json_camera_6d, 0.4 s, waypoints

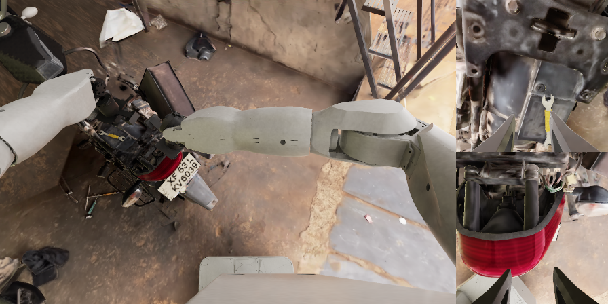R -185 -16 765, -28 21 94, 60 -72 34, 38. L -402 -105 863, 5 45 89, -39 83 -40, 32. Base. Camera 1601, -3 -44 -90
{"right": {"position": [-0.185, -0.016, 0.765], "rotation": [-0.751, -0.656, -0.074, 0.599, -0.724, 0.342], "gripper": 0.038}, "left": {"position": [-0.402, -0.105, 0.863], "rotation": [0.918, 0.328, -0.224, -0.393, 0.829, -0.399], "gripper": 0.032}, "base": [0.000, 0.000, 0.000]}

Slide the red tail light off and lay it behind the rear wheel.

{"right": {"position": [-0.240, -0.042, 0.807], "rotation": [-0.760, -0.649, -0.040, 0.600, -0.724, 0.340], "gripper": 0.037}, "left": {"position": [-0.479, -0.101, 0.893], "rotation": [0.944, 0.285, -0.165, -0.329, 0.855, -0.402], "gripper": 0.032}, "base": [0.000, 0.000, 0.000]}
